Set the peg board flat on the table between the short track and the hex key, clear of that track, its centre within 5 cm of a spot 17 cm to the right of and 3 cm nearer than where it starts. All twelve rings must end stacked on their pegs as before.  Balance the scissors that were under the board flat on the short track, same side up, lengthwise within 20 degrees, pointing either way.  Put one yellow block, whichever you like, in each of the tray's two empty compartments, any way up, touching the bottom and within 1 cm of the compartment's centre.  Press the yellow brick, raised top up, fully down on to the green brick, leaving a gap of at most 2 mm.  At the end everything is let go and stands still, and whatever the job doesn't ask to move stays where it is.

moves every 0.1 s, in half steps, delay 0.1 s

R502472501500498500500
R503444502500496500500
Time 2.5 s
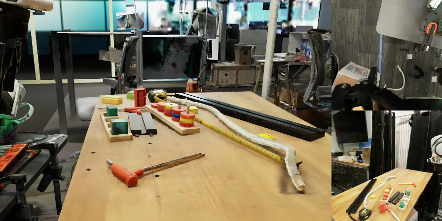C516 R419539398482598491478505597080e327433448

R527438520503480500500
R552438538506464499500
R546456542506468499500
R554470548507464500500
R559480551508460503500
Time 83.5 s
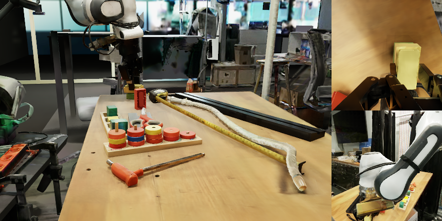C516 R471558525509599508538489592031e386433457

R500508500
R503508502
R508508503
R511508506
R514508505
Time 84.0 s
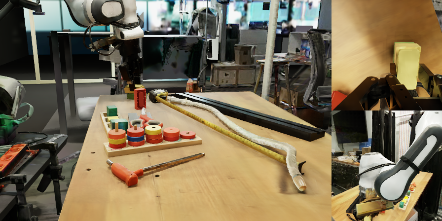C516 R472559525510599508538489592031e386433457

R512508504
R510510503
R507510500
R504512501497500508490
R500514500494500511490
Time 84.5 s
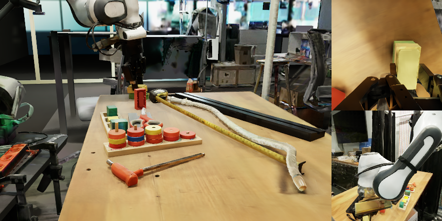C516 R474558526511599508538488592031e388434457

R497516500489500514490
R497520500488500516490
R496524499487500518490
R494528501489500519490
R496534499492500514490
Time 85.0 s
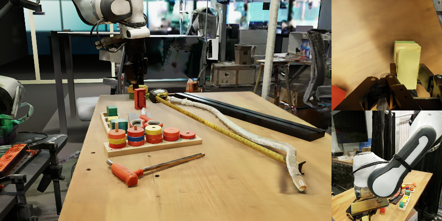C516 R474559526506600503539495592031e391435458

R496540499494500511490
R493540500496500509490
R490538497496500509490
R487536498498500509490
R487532498498500509490
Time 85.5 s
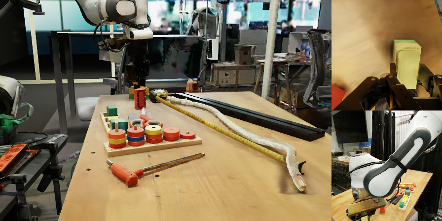C516 R476560526504600501539498592031e394436458

R487532498498500509490
R487532498498500509490
R487532498498500509490
R487532498498500509490
R487532498498500509490
R487516498498500509490
R487500498498500509490
R487500498498500509515
R487500498498500509515
R488500499500500507515
R487500501500500507508
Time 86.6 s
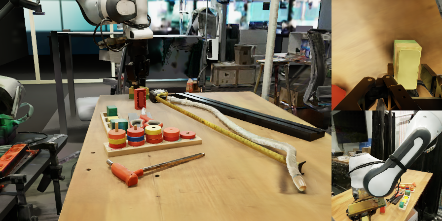C516 R475560526503600500539499592046e394436458

R489500502500500507500
R489500502500500507500
R490500503501500506500
R494498505
R495498504
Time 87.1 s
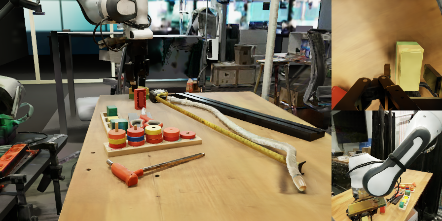C516 R474560525501600499540500592046e394436458

R498500503
hold
R499478502
R499456502
R500424500
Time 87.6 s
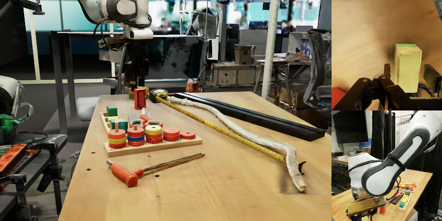C516 R474559526499600500539500592046e394436458

R500396493
R499394487
R497404483
R496438482
R497468480
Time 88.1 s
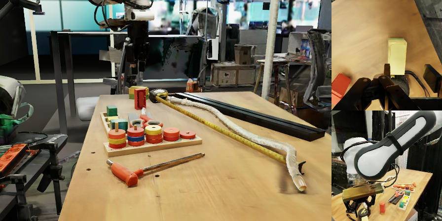C516 R474543528499600501539500592046e388433458

R499488482
R500496483
R500498483
R499496484
R498498486
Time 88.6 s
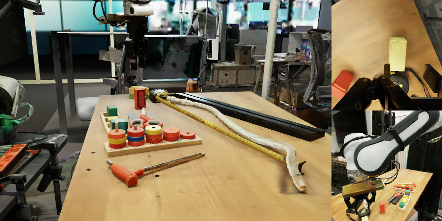C516 R474542528499600500539500592046e386433458

R497498488
R494498491
R495498494
R497498498
hold
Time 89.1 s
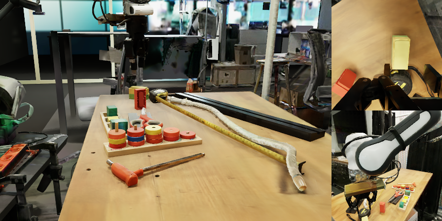C516 R474541526499600500539501592046e385432458

hold
hold
R503502502
R503502502
R503502502
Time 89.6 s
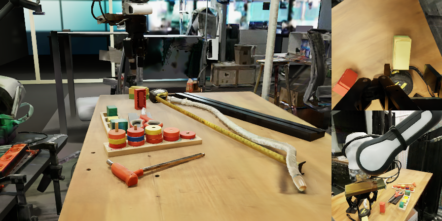C516 R473541526500600499539501592046e384432458

R503502502
R503502502
R503502502
R503502502
R503502502
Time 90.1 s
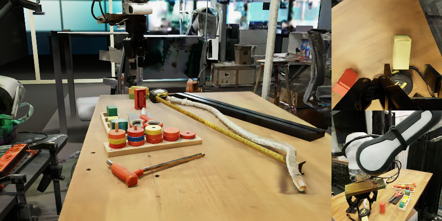C516 R474541526500600499539501592046e384432458

hold
hold
hold
hold
hold
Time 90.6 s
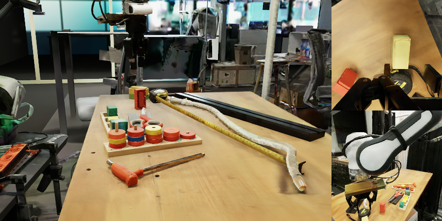C516 R474541526500600500539500592046e384432458

done
